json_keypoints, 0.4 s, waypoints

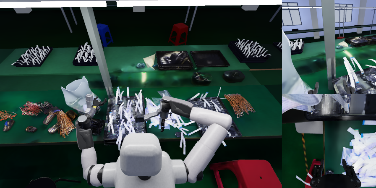R 340 -155 112, -14 0 -99, 99 -1 -14, 53. L 572 330 200, 94 -24 -24, -26 -97 -3, 70. Camera -99 20 1077, 63 -2 -78, -3 -100 0
{"right": {"points": [357.5, -155.4, 230.4, 304.5, -154.5, 116.7, 376.5, -155.1, 106.4]}, "left": {"points": [459.3, 359.4, 229.6, 560.3, 286.7, 198.9, 583.6, 374.0, 201.8]}}

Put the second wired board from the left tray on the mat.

{"right": {"points": [377.7, -12.8, 250.7, 319.5, -13.5, 139.4, 392.0, -13.5, 125.9]}}
